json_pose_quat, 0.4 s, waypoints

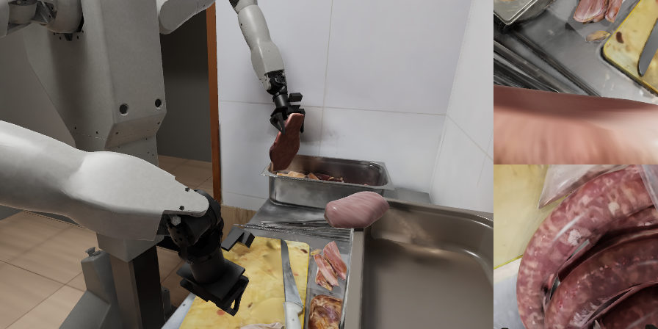R 559 -221 207, 3 26 -97, 100 -9 0, 60. L 387 477 366, 55 -37 -75, -56 -83 0, 80. Base. Head 7 63. Camera 834 -572 640, -50 80 -34, 85 53 0
{"right": {"position": [0.559, -0.221, 0.207], "rotation": [0.087, -0.733, -0.668, -0.097], "gripper": 0.060}, "left": {"position": [0.387, 0.477, 0.366], "rotation": [0.102, 0.894, -0.273, 0.340], "gripper": 0.080}, "base": [0.000, 0.000, 0.000], "head": [0.123, 1.103]}

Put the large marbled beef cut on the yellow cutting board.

{"right": {"gripper": 0.061}, "left": {"position": [0.389, 0.349, 0.335], "rotation": [0.144, 0.851, -0.385, 0.328], "gripper": 0.040}}
